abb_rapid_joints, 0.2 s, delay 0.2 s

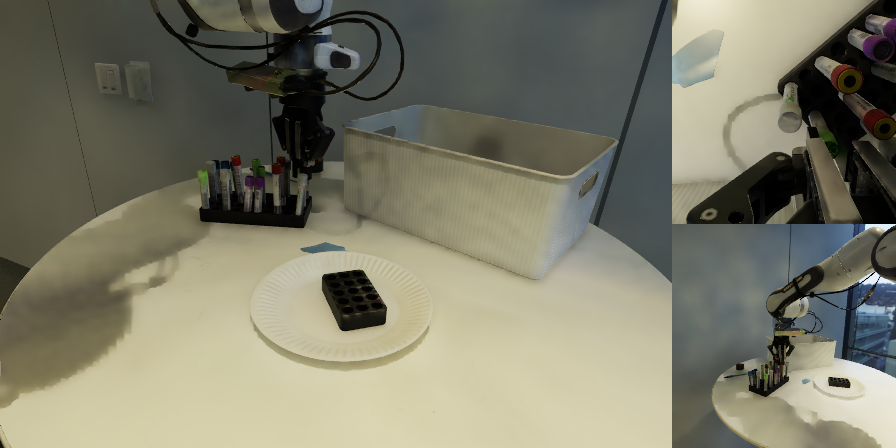R joints 5 10 -8 -107 1 118 21, 603 -22 86, -1 1 -100, 41 91 0, 15. Camera -57 -355 346, 83 34 -44, 39 -92 3
MoveAbsJ [5.3,10.2,-7.7,-106.9,0.8,117.6,20.9], vmax, fine, tool0;
g_MoveTo 15.3;

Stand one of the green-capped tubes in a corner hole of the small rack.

MoveAbsJ [5.3,8.9,-7.7,-102.5,0.6,111.0,21.2], vmax, fine, tool0;
g_MoveTo 0.1;
